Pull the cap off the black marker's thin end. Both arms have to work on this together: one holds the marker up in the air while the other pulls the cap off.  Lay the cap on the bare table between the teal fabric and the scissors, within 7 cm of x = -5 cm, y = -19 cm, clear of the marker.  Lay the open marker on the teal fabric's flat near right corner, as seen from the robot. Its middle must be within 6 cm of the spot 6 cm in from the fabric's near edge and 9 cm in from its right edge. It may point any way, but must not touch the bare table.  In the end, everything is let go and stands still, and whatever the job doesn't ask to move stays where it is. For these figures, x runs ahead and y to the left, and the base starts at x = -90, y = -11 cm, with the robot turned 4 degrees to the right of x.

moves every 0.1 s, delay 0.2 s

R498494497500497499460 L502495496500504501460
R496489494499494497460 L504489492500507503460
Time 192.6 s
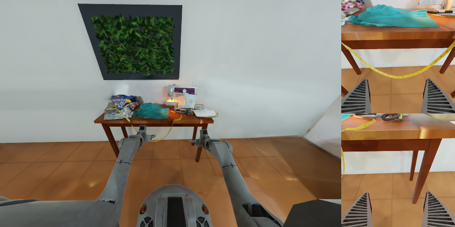C531 R559667411496565576600502503119e555606264 L447657414498561579600502502119e439605264 E500530

R493481489498488494460 L505482485500512505460
R491474485498484492461 L507477479500517506462
R494470484498483491470 L505474476500519507471
R495470483498483491492 L506474476500519508494
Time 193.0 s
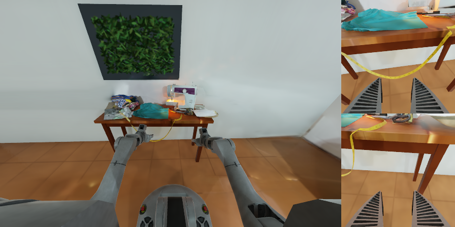C531 R555660407488566574598496519044e563606264 L451650409508561579599507485042e430603262 E500530

R495468484498483491500 L506474476500519508500
R493468485498483491500 L507474476500519508500
R493467486499483491500 L506473476501519508500
R493467486499482491500 L507473476501519508500
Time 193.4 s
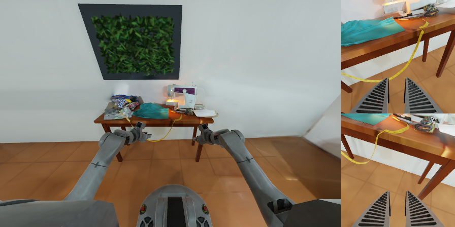C531 R551650401480570568591488540034e577605266 L454641401521562576592515463035e415597259 E500530

R493467485499482491500 L507473477501519508500
R495466486499483491500 L508472477500519508500
R494466486499483491500 L508472477500519508500
R494465487499483491500 L508470479501519508500
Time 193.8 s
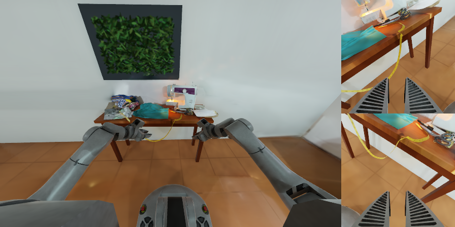C531 R546636393470575559573479565034e596596274 L458630390535565567574524437035e399583258 E500530

R495465488499483491500 L508471479501519507500
R495465488499483491500 L508471478501520507500
R495467491500485492500 L507474480501518507500
R496469494501487493500 L506476483501515506500
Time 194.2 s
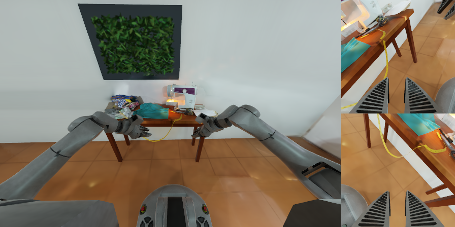C531 R542626386466580549555475580034e608585283 L462620382545569557555530422035e391572258 E500530

R496477496501491495500 L505482488501511504500
R498482499501494497500 L504487492501507503500
R498491499500497499500 L503493496500504502500
R499496500 L502496498
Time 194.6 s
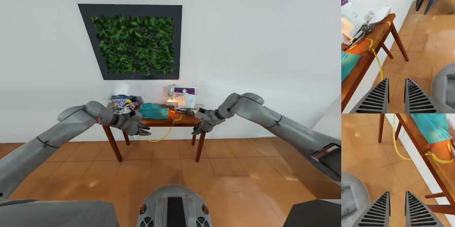C531 R540616383465583543538471588034e614573290 L464612376550572549536534413035e386562260 E500530

L502498499
hold
R499501498
R499501498
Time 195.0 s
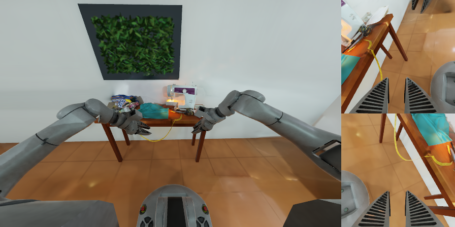C531 R540615383465583543537471588034e615572291 L464611376550572548535534413035e386560260 E500530

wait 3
B505501499
B510501499
B515502500
B518503500
B520504500
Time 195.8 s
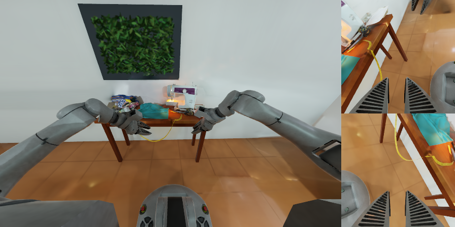C531 R540615383465583543537471588034e615572291 L465611375550572548534534412035e386560261 E500530

B521504500
B521504500
B522504500
B522505500
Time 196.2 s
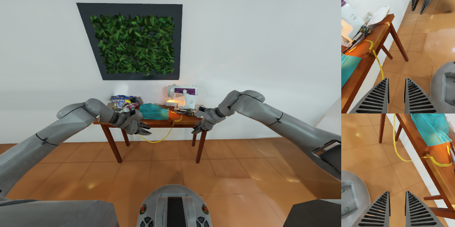C531 R540615383465583543537471588034e615572291 L465611375550572548534534412035e386560260 E500530

B522505500
B521505500
B521505500
B521504500
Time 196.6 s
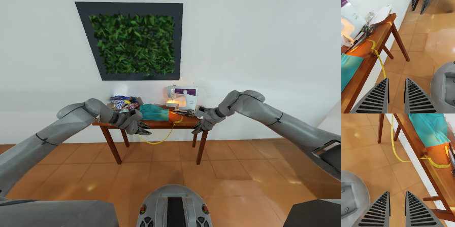C531 R540615383465583543537471588034e615572291 L465611375550572548534534412035e386560260 E500530

B521504500
B521504500
B522505500
B522505500
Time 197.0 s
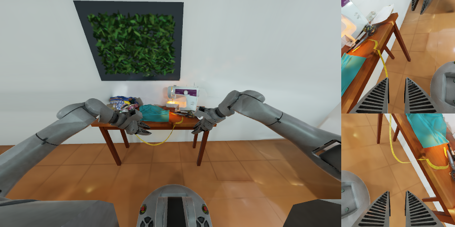C531 R540615383465583543537471588034e615572291 L465611375550572548534534412035e386560260 E500530

B522505500
B522505500
B521505500
B521505500
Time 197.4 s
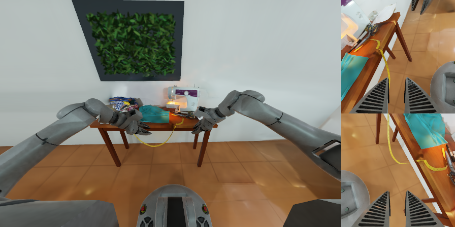C531 R540615383465583543537471588034e615572291 L465611375550572548534534412035e386560260 E500530

B521504500
B521504500
B521504500
B521505500
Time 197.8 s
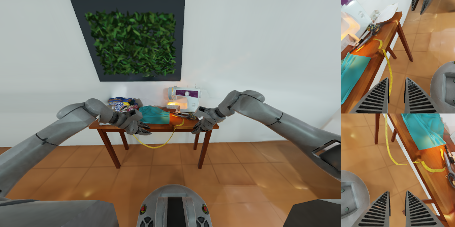C531 R540615383465583543537471588034e615572291 L465611375550572548534534412035e386560260 E500530

B521505500
B522505500
B522505500
B522505500
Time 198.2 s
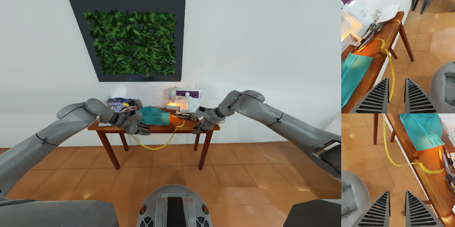C531 R540615383465583542537471588034e615572291 L465611375550572548534534412035e386560260 E500530

B522504500
B521504500
B521504500
B521505500
